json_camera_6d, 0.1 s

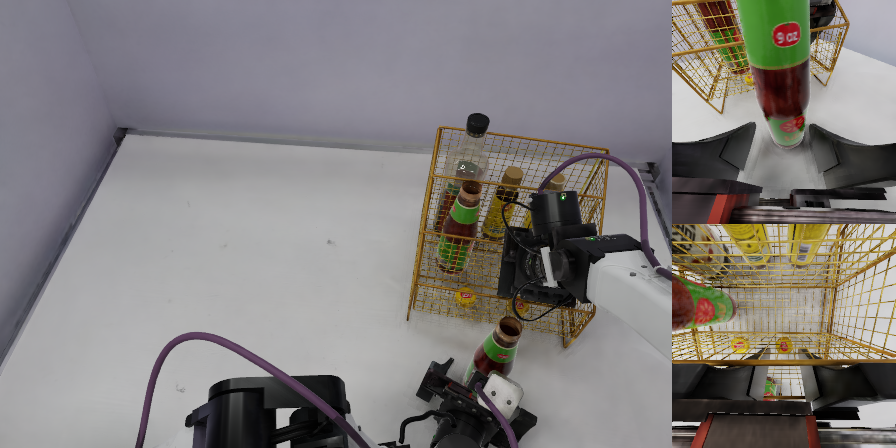R 291 102 815, 11 10 99, 98 15 -12, 44. L 210 228 775, 49 -64 59, 87 42 -26, 83. Camera 777, 0 -64 -77
{"right": {"position": [0.291, 0.102, 0.815], "rotation": [0.156, -0.985, 0.080, 0.982, 0.145, -0.122], "gripper": 0.044}, "left": {"position": [0.210, 0.228, 0.775], "rotation": [0.084, -0.640, -0.764, 0.868, 0.424, -0.259], "gripper": 0.083}}

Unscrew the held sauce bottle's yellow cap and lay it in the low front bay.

{"right": {"position": [0.291, 0.094, 0.803], "rotation": [0.156, -0.984, 0.082, 0.982, 0.146, -0.121], "gripper": 0.044}, "left": {"position": [0.208, 0.225, 0.751], "rotation": [0.016, -0.639, -0.769, 0.868, 0.391, -0.306], "gripper": 0.084}}
